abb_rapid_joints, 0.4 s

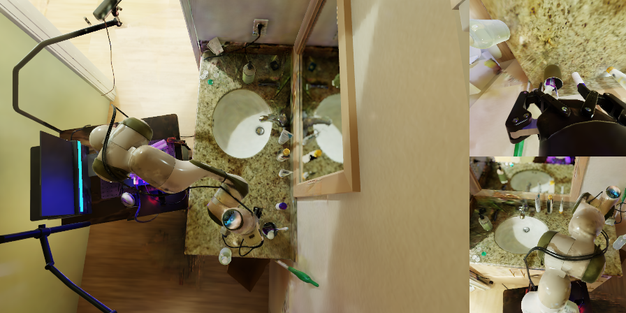R joints -21 13 -18 -115 12 147 -18, 540 -412 183, 31 -18 -94, 48 88 -1, 88. Camera 452 -299 1311, 3 19 -98, 99 -16 0
MoveAbsJ [-20.7,12.6,-17.6,-114.6,12.2,147.1,-18.4], vmax, fine, tool0;
g_MoveTo 87.8;

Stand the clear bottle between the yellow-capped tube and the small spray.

MoveAbsJ [-25.6,4.0,-22.3,-126.8,11.4,154.1,-19.4], vmax, fine, tool0;
g_MoveTo 87.4;
